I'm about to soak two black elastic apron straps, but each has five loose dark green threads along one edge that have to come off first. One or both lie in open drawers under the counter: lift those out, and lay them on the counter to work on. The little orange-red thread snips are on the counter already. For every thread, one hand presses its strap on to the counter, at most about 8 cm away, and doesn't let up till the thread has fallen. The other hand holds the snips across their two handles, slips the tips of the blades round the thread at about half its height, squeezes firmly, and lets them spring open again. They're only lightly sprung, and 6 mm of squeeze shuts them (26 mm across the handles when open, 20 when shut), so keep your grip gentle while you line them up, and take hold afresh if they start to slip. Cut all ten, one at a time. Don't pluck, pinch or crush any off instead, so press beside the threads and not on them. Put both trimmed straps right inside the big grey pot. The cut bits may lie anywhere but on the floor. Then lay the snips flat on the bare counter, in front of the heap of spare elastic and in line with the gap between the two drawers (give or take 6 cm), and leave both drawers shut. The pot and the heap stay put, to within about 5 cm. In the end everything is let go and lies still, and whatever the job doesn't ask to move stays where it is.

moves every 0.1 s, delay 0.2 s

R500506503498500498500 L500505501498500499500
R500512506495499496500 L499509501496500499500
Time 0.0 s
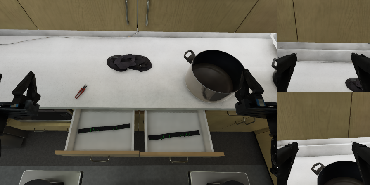C562 R581570303509493599600500491075 L425574303495496600600501505076

R498523512491498492500 L499521502490500498500
R500532516488498489500 L499532503485499496500
R501527514490499491500 L498527502487499497500
R501528513489498491500 L498528500486499497500
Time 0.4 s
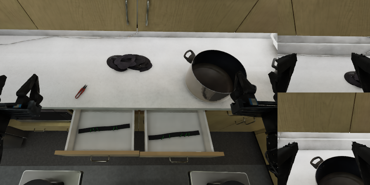C562 R580577306506502600599491495075 L425581303495506600600499505076

R500531513488497490500 L499532498484499496500
R502528511489498491500 L499528498486499496500
R502528511490497491495 L500529496486499496495
R501531511489496490495 L500532495484499495495
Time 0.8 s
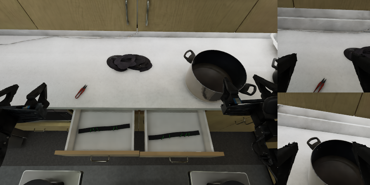C562 R580589310503517599598479500075 L425592303495524597600498506076

R502526510491497492500 L500528495486499496500
R501526509490496492500 L500529495486498495500
R502529509489495491500 L499530495485497493500
R502524508491496492500 L499525496487497494500
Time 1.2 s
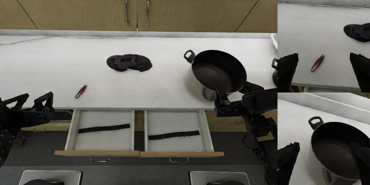C562 R579601313500531595595469510071 L425602301496541591600495507072

R503526507491495493500 L499526497487496493500
R502529507490494492500 L498527499488495491500
R503526506491495493500 L498522500490495492500
R502526505491494493495 L498521500490494492500
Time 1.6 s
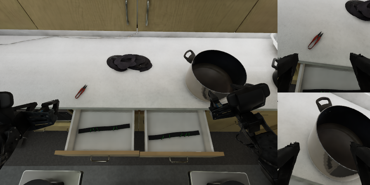C562 R579612314497543590591463520071 L426612298497556583599489511072

R502530504489492492495 L499524500489494491500
R503525504491494493500 L498519500491494492500
R504526503491493493500 L498519500491494492494
R504531502490492493500 L499522499489493492494
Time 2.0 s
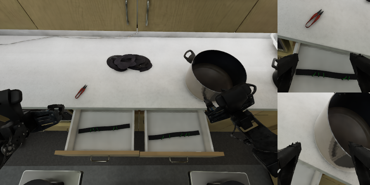C562 R579626314493558581584460536066 L426624297499570571596481520072

R504526502491493495500 L499518500491494493500
R504526502491493495500 L500519499491493493500
R504530501490491494500 L499521499490492491500
R505525501492492495500 L499518500492493493500
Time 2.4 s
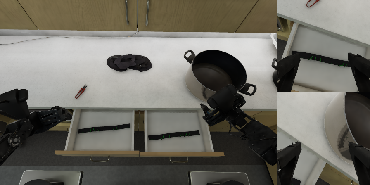C562 R579638313490569571576460550066 L426633295500579561592477530066

R506527500492492495494 L498518501492491492500
R506530500491491495494 L499520501491490492500
R505526500492492496500 L498517502493490493500
R506526500492490496500 L498518502493490493495
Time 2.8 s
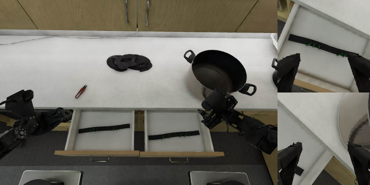C562 R580649312486578561568463563063 L427640293503586551588474540066

R507531498491489495500 L498520503492488492495
R507527499493491496500 L497516504493489493500
R507527499493490496500 L497517504493489494500
R509530498492488496500 L497520504493488493500
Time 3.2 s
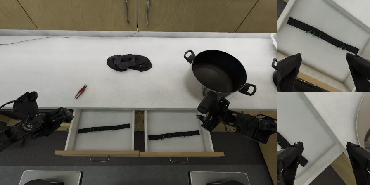C562 R580661310483586549557469576061 L427648293505591541580472553062

R509527499493489497500 L497518504494489494500
R509528498494489497493 L496518505494488494500
R510531497494488497494 L496520506493487494500
R510529497494489497500 L496519506494487495500
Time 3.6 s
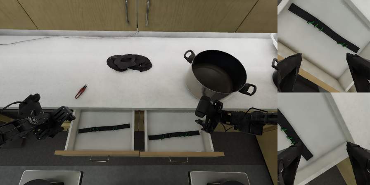C562 R582674307479591534543477587058 L427657292508595531570473566062

R511530497494489497500 L496519507494487495495
R512532496494488497500 L496520508495487495495
R512531496494488497500 L496520507495487495500
R513531495495488498495 L495521508495487495500
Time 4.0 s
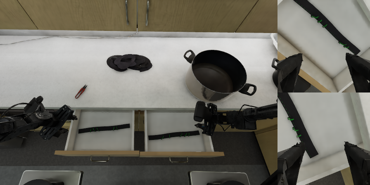C562 R584687304476595522527485595055 L427665293510597522558476578058

R513532494495488498495 L495522509495487496500
R513533493495488498500 L494523509495486496500
R512533492495487498500 L495524509495486496495
R513533492495487499500 L494525510495485496495
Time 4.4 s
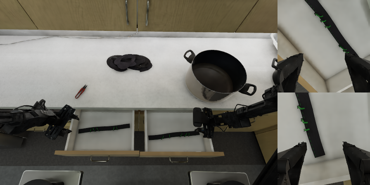C562 R587700300475596509511493599051 L426675295513598515545480587058

R513532492496488499500 L494525510495485496500
R512525493497490499500 L493529510495484496500
R510517496498493499500 L493533511495483496500
R508509499500495499500 L494527510496485497500
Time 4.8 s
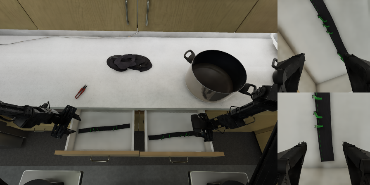C562 R589713295474597498495501600051 L425686297515598509529486595054

R506502502 L494527509496485498500
R506498505 L493531509496484498500
R506496506 L493529509497485498500
R506495506 L493526507498486498494
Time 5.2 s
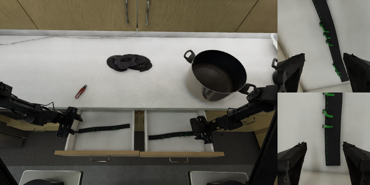C562 R590717293474596495491503600051 L424698299517598505512493599054

R506494505 L494521506498487499494
R506494506 L494518506498489499500
R505495506 L495514506499491499500
R504495506 L495510505500493499500
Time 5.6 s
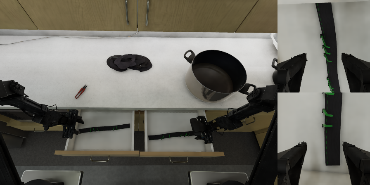C562 R590717293474597495491502600051 L423708299518598502498498600048

R502496505 L496505505500494499500
R501497503 L496503505500495500500
R500498501 L496502505501496500500
L497502505501496500500
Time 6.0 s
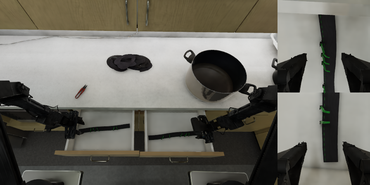C562 R591716295475597497491501600051 L422713299519598502492500600048

L496502505501495500500
L496503505500495500500
L496500505501496500500
L496497506
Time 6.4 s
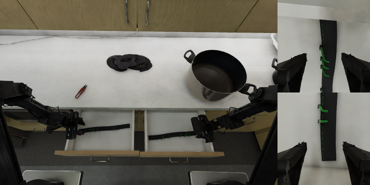C562 R591716295475597497491501600051 L422716299519598501489501599048

L496495505
L496495505
L496494506
L496494505
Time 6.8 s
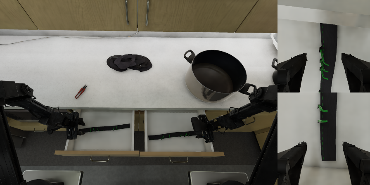C562 R591716295475597497491501600051 L422717299519598501487501599048

L497494506
L498495505
L499495505
L499496503
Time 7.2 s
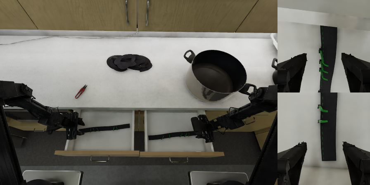C562 R591716295475597497491501600051 L421716300519598502486501599048

L500498501
hold
hold
hold
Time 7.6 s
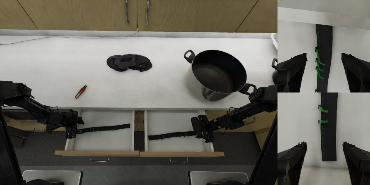C562 R591716295475597497491501600051 L421716301519598503486499599048

R501506502 L499505499
R502510504 L497510500
R502520504 L496519499499499500500
R502525503 L497525497
R502525503 L497526497499498500500
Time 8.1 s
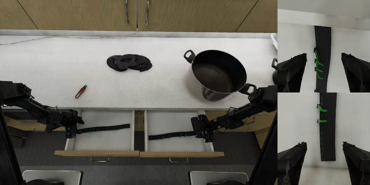C562 R591718296475597497491501600051 L420717301519598504486499599048

R501520503 L498521497
R500518501 L499518496
R501516500 L500517496
R501515500 L500515496
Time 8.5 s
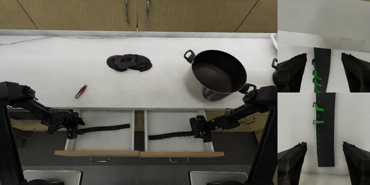C562 R592724296475597497492501600051 L419723301519598504485499599048

R500513500 L501514496
R500511500 L501513496
R500510500 L501512496
R500510499 L501511496
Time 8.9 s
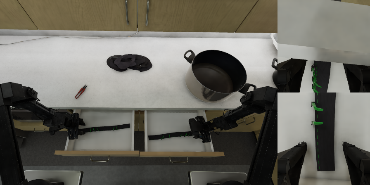C562 R592727296475597497492501600051 L419726301519598504484499599048

R500510499 L500510496
R500509499 L501511496
R500508500 L501509496
R500506500 L501507496
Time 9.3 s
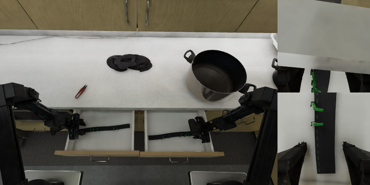C562 R592729296475597497492501600051 L419728302519598504484499599048

R500505499 L501507495
R500505499 L501507495
R500505499 L501506496
R500504500 L501506496
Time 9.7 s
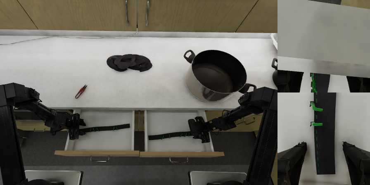C562 R592729297475597497492501600051 L419728302519598504484499599048

R499504499 L501504497
R500504499 L501503497
R500504499 L500501500
R500504499
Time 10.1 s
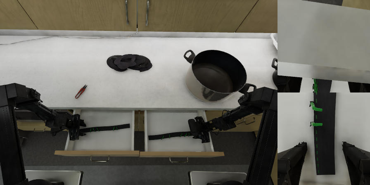C562 R592729297475597497491501600050 L420729301519598503484500599048

R500504499
R500504499
R500504499
R500504499
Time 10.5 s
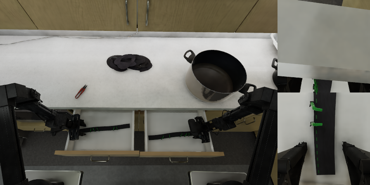C562 R592729297475597497491501600050 L419729301519598503485499599048

R500504499
R500504499
R500504499
R500504499
R500502499
R500501499
R500501499499500500465 L500501499499499499467
R500502499499500500465 L500501499499499499467
R499502499500500500478 L501501497499500500480
R499501500500500500489 L501501496499500500489
R499501500500500500489 L501501496499500500489
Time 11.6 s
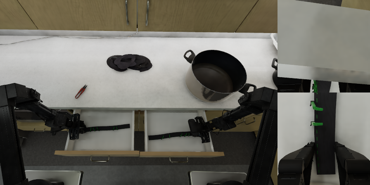C562 R592729296475597497491501600027 L419729302519598504484499599027

R499501499500500500489 L501501496499500500489
R497493500 L502493497
R496484501 L504485498
R492462503 L509464501
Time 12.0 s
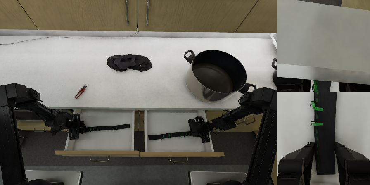C562 R592729296475597497492501600027 L419729301519598503484500599027

R489444506 L512445507
R488433508 L518434511502502500490
R488430507 L522432508502503500490
R489429504 L523432506502503500490
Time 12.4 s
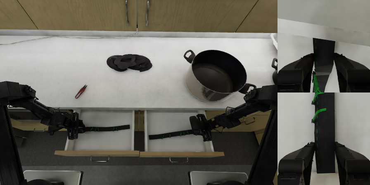C562 R590717298475597497493501600027 L422718301519598502481502598027

R489428503 L524432504502503500490
R489429502 L524432502501503500490
R489430502 L525432502501504500490
R489430502501498501490 L525433501501505500490
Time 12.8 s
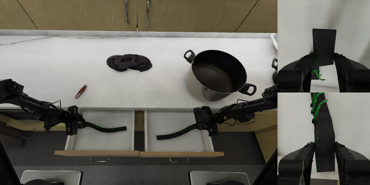C562 R587693300475597497494501600027 L429696302519598503480501598027

R489430502502498502490 L524433502502505500490
R487430501505499505490 L525434502503505498490
R486430500507500507490 L526435502504505496490
R486431499509502510490 L527435503506505494490
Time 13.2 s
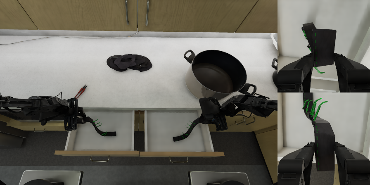C562 R584665301473596500492498600027 L438671303520598504483499599027

R487431499510503512490 L528435504508506492490
R488433498512504513490 L529436505510507489490
R488434498513504514490 L530436506511508488490
R491452499510503511490 L529445506510508488490
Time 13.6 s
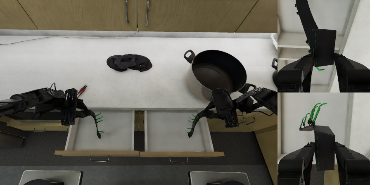C562 R579641301461591512495485599027 L447649305530595511489492599027

R493470499506502508490 L527452508510507490490
R495481500504502506490 L526457510509506491490
R497488500502501504490 L519468509507505494490
R499494500 L523472510506505495490
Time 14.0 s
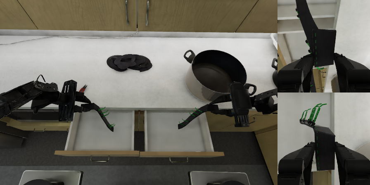C562 R576628301452585522500475597027 L456634306543589517494484599027

R500497500 L528471512507504495490
R500498501 L534467514508505494490
R500499502 L526474511506504495490
R500499502 L528478512505502496490
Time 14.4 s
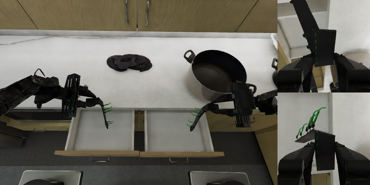C562 R576627301451584522500474597027 L464626308550584520498478598027

R500499502 L533480514504502496490
L541479516505503496490
L530486512503502498490
L531491512
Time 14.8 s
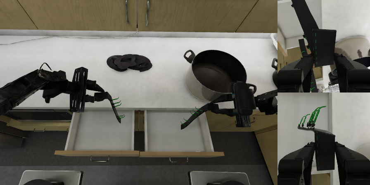C562 R576626301451584523501474597027 L474620312554581522499474597027

L535494515501501499490
L542494516
L532494512
L531495513
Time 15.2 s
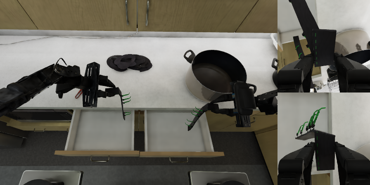C562 R576626301450584523501474597027 L485619315555580522499474597027

L535496515
L542495517
L533495511
L533494512
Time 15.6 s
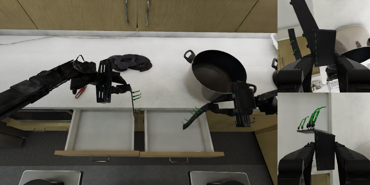C562 R576626301450584523501474597027 L495620319555581521499475597027

L536494515
L542494517
L533494510
L533493511503501499490
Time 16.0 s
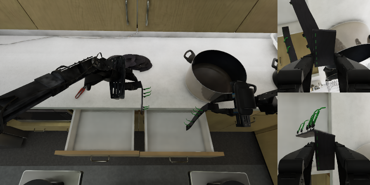C562 R576626301450584523501474597027 L506621323555581521499475597027

L536493514
L544492516
L535491510
L534491510
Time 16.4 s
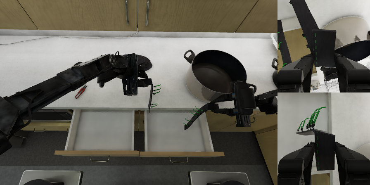C562 R576626301450584523501474597027 L517621327555580522499474597027

L537491513
L543491515
L534489509
L535489508
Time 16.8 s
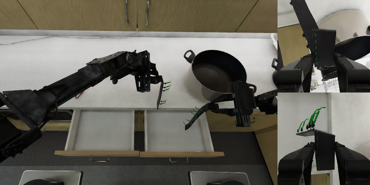C562 R576626301450584523501474597027 L528622332555581522499474597027

L538488512
L544489514
L534488508503502499490
L531486507503502499490
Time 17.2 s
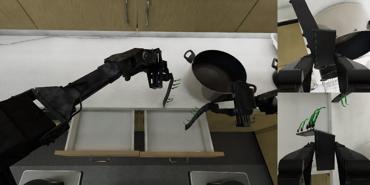C562 R576626301450584523501474597027 L539623336555581522499474597027

L530486508
L530485509
L528486506
L524484504503501498490
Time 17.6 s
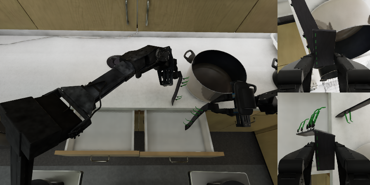C562 R576626301450584523501474597027 L548624339554581522500474597027

L520484502
L517482502
L515483502
L515483502
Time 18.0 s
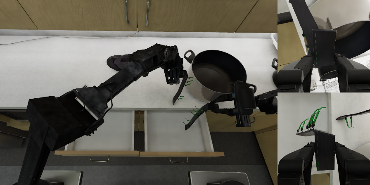C562 R576626301450584523501474597027 L553625340555581521500474597027

L514482501
L515481501
L513482500
L510482499
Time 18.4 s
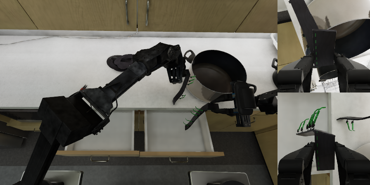C562 R576626301450584523501474597027 L556625342554581521500474597027

L508482498
L507481498
L507481498
L507480498
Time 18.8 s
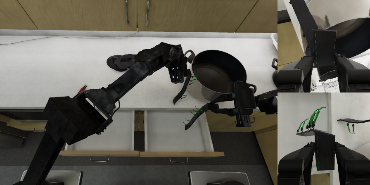C562 R576626301450584523501474597027 L557625342554581521500474597027

L506483498
L504486499
L502489499
L500492500
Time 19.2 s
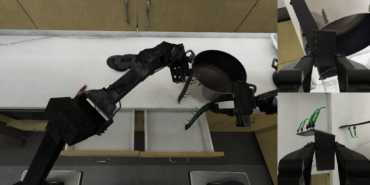C562 R576626301450584523501474597027 L558623341555580522501473596027

L500492501
L500494501
L499496501
L499496501
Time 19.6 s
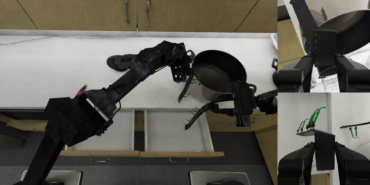C562 R576626301450584523501474597027 L559622341556580523500473596027

L499497501
L499500500
L499501500
hold
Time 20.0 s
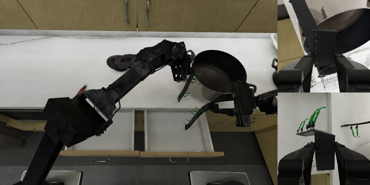C562 R576626301450584523501474597027 L559621341556580523500472596027

L499502500
L499503500
L499503500
L499503500
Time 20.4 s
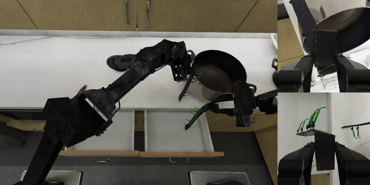C562 R576626301450584523501474597027 L559620341556579523500472596027

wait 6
L494502505
L487504511500500501490
L477507520500499502490
L469510527
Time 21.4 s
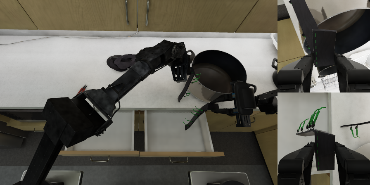C562 R576626301450584523501474597027 L558621341556580523501472596027

L465513530499499502490
L475513521
L476518519499499502490
L476522517498500503490
